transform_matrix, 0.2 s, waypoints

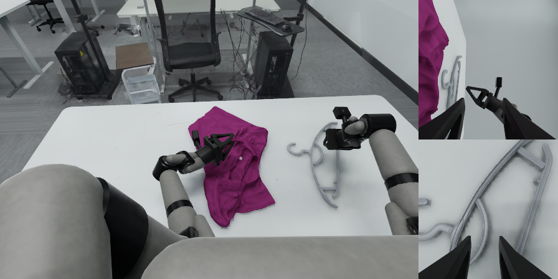R 570 -378 74, 52 -3 -85, -6 -100 0, 28. L 554 -9 118, 58 -81 7, 0 8 100, 38. Base. Camera 66 61 653, 68 1 -74, 0 -100 -1
right matrix: 0.851 -0.057 0.522 0.570 -0.047 -0.998 -0.032 -0.378 0.522 0.002 -0.853 0.074; gripper: 0.028
left matrix: 0.817 -0.002 0.577 0.554 0.575 0.079 -0.814 -0.009 -0.044 0.997 0.066 0.118; gripper: 0.038
base: 0.000 0.000 0.000

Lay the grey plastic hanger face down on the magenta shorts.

right matrix: 0.856 -0.059 0.514 0.576 -0.048 -0.998 -0.035 -0.380 0.515 0.005 -0.857 0.059
left matrix: 0.817 0.003 0.576 0.554 0.575 0.070 -0.815 -0.009 -0.042 0.998 0.055 0.118
base: 0.000 0.000 0.001
